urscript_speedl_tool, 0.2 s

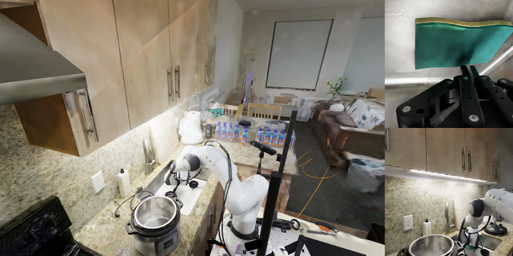R -135 1043 1345, -20 78 59, -97 -23 -2, 3. Camera 1081, 0 39 92, 100 0 0

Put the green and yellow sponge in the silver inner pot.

speedl(in_tool([0.001, 0.001, -0.054, -0.04, 0.38, -0.67]), a=5)
rq_move(122)
